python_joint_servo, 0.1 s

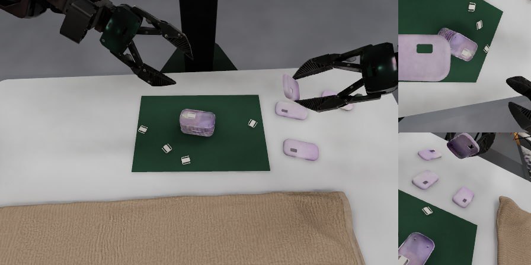R joints -71 -71 94 -126 -117 20 -5, 364 -45 177, 26 79 -56, 41 -62 -68, 61. L joints -80 65 -98 -87 57 13 -68, 407 195 155, -20 -79 -58, -93 -3 37, 46. Camera 715 -23 559, -47 1 -88, 4 100 -1
right.servo_j([-1.240, -1.242, 1.634, -2.193, -2.045, 0.356, -0.095])
right.gripper.move(0.061)
left.servo_j([-1.389, 1.126, -1.707, -1.526, 1.001, 0.229, -1.195])
left.gripper.move(0.046)

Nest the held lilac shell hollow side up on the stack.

right.servo_j([-1.204, -1.283, 1.648, -2.184, -1.931, 0.316, 0.080])
right.gripper.move(0.062)
left.servo_j([-1.344, 1.149, -1.699, -1.597, 1.107, 0.229, -1.136])
left.gripper.move(0.036)
